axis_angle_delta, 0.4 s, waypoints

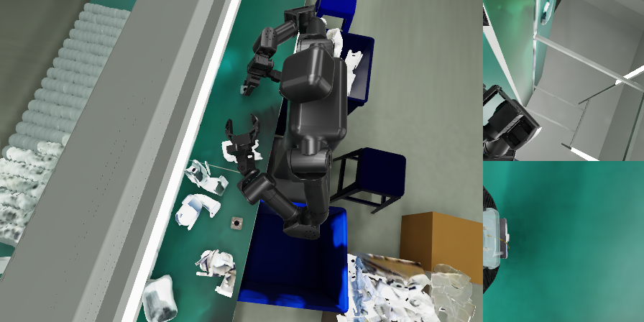R 280 -241 438, 33 3 -94, -8 100 0, 44. L 273 21 666, 23 -96 15, -90 -15 42, 94. Camera 208 513 1602, 4 -29 -96, -99 -12 0

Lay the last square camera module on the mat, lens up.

right position: 0.1 -0.1 -1.5; rotation: -0.46 0.29 -0.84 0.3; gripper: 0.0
left position: 0.0 -0.1 0.0; rotation: 0.80 -0.55 0.23 0.2
